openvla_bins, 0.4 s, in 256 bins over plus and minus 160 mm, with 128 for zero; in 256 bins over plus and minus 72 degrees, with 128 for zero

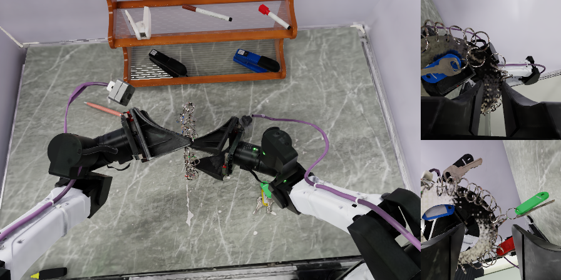R -33 30 621, -92 -28 29, 5 63 77, 71. L -52 -1 516, 93 -36 -2, -3 -1 -100, 29. Camera 748, -1 -31 -95

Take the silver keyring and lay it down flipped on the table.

144 126 126 128 128 128 205 126 128 128 128 126 129 0
